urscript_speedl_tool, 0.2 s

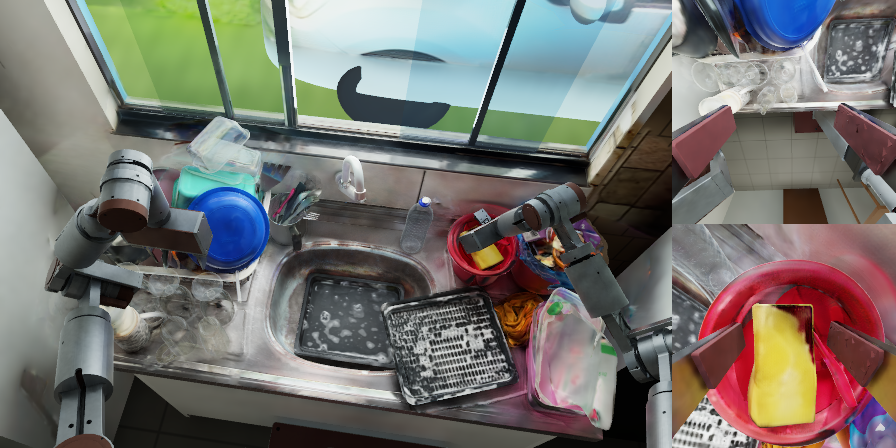R 355 1170 651, -12 92 36, 88 -7 47, 71. L -302 939 472, 0 100 0, 99 0 -16, 84. Camera 1299, 0 86 51, 100 0 0

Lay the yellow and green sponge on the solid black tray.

speedl(in_tool([-0.001, 0.003, 0.057, 0.00, 0.00, 0.00]), a=5) # right
rq_move(58) # right
speedl(in_tool([0.000, 0.000, 0.000, 0.00, 0.00, 0.00]), a=5) # left
rq_move(0) # left
